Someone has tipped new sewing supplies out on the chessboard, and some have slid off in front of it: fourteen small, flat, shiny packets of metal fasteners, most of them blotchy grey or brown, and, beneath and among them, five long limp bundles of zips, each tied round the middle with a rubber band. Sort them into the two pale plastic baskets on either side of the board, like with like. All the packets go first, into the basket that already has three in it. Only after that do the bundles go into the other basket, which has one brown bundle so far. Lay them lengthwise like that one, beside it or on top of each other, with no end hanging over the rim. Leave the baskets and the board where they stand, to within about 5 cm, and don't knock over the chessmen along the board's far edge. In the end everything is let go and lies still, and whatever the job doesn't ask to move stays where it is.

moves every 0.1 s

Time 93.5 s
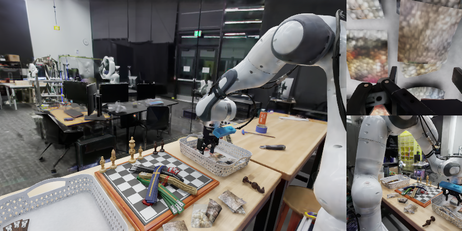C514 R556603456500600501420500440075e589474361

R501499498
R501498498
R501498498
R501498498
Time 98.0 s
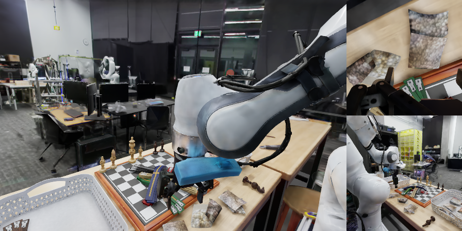C514 R517586347501600500404501470083e616467307

R488504499
R488503499
R488503499
R490503498
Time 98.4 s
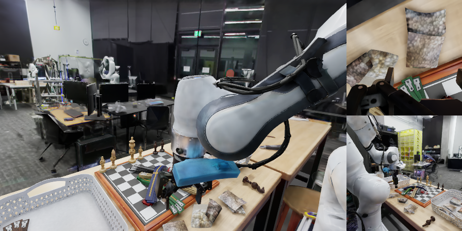C514 R516587347500600501404500471083e615467308

R492502499
R494500499
R496498500
R497498501
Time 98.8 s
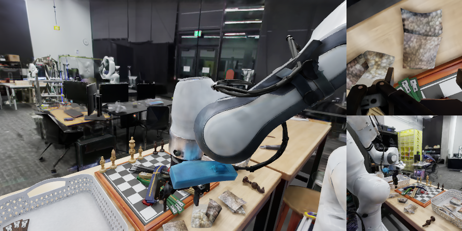C514 R514588347500600501404500472083e613467309

R499498501
hold
R501499501
R502499501
R502500501
R502500501
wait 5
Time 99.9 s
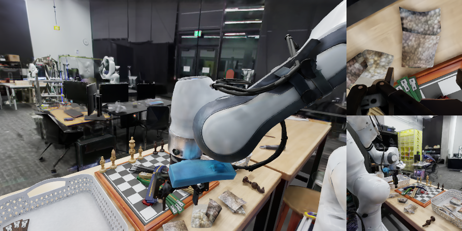C514 R514588347499600501404500472083e613467309

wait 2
R501511496500502499500
R500522492500505500500
R499534492500506500500
R498542494500506501500
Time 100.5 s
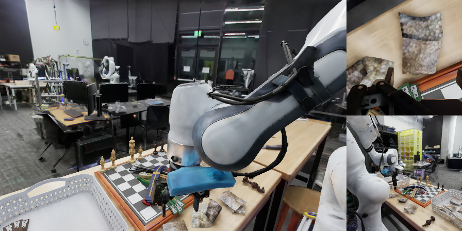C514 R514592345501600501403501475083e610466310

R498543498500504501500
R498542500500503501500
R498535501
R498531502
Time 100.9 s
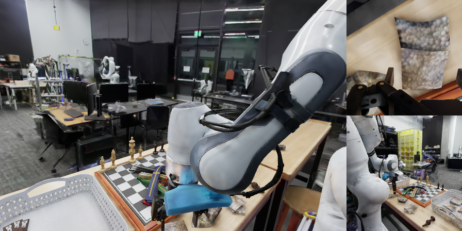C514 R515603344502600499403501478083e602465315

R498524502
R498519503
R499512503
R499508503
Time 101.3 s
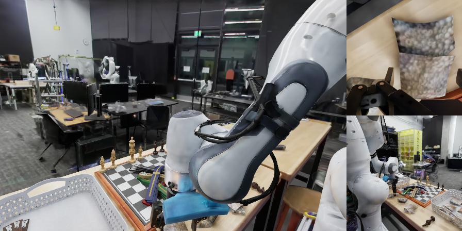C514 R514607344502600498402502478083e597465318

R499505503502500502500
R499503503502500502500
R499503503502500502460
R499503503502500502460
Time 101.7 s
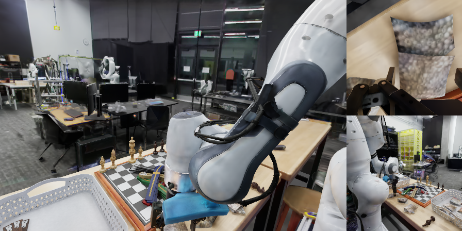C514 R514608344501600499402501478076e597465319

R500504502502500502460
R501503501502500501460
R502502500501500500460
R502501499500500500460
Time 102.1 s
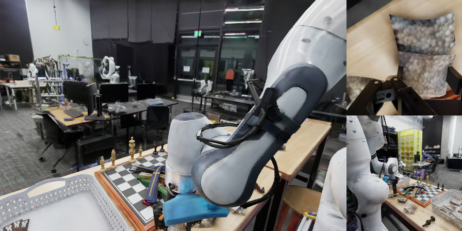C514 R514608345500600500402500478058e597465319

R502501499500500500460
R502501499500500500460
R502501498
R502501498
R502501498
R502501498
R502501498
R502501498
R502501498
R502501498
R502501498
R502501498
R502501498
R502501498
R502501498
R502501498
R502486498
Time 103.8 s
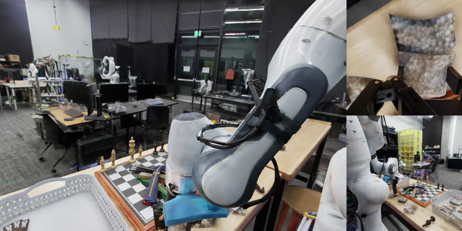C514 R514608345500600501402500478057e597465318

R502471498
R504445504
R505420510
R513413530500496501490
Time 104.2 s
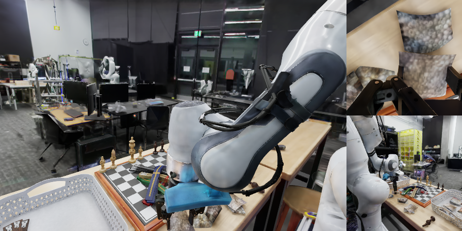C514 R515598347502600501402502479057e605465314

R522417546500493502490
R532441562499490502490
R539463574498489501490
R543480581498488500490
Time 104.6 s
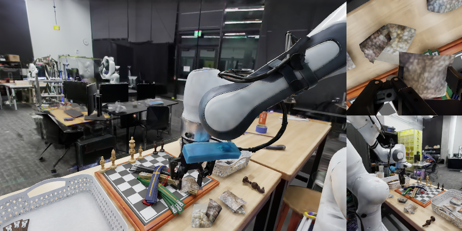C514 R523582366499600502404500473057e617467307

R544490584498488499490
R543493583498487499490
R540494583498486499490
R536493586498486499490
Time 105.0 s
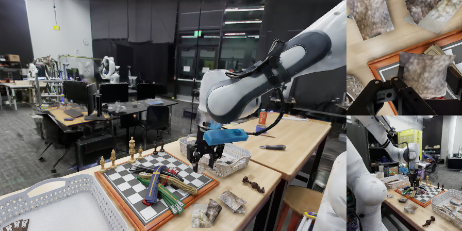C514 R538582390500600501407500462057e614466312

R534493590499486500490
R534494593499487500490
R535495595499487500490
R536495597499487500490
